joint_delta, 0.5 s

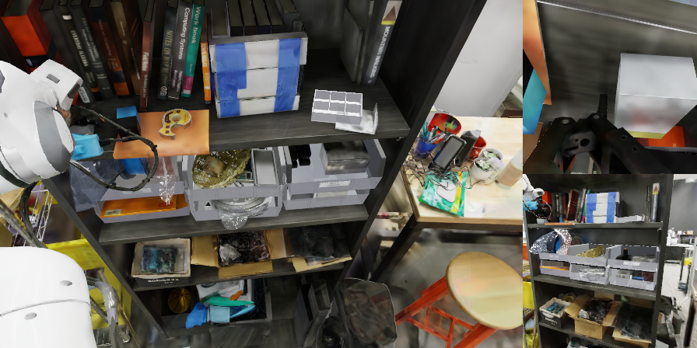R joints -54 -32 80 -86 24 121 7, 499 492 521, 58 21 -79, -38 92 -4, 70. Camera -16 3 1053, 63 8 -77, 13 -99 1

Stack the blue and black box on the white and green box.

R495506508505491502515499
